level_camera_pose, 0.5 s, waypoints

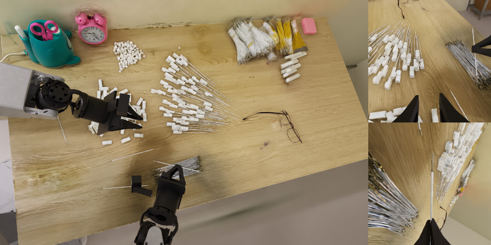R 157 718 71, 36 50 79, -3 -84 54, 1. L 39 677 185, 90 43 -10, -10 -3 -100, 22. Camera 776, 23 94 27, 97 -24 0
R539680268536550579497416554001 L510669296590543490490497400022

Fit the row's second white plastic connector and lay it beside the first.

R539680268536550579497416554000 L509682293573569500501499400022
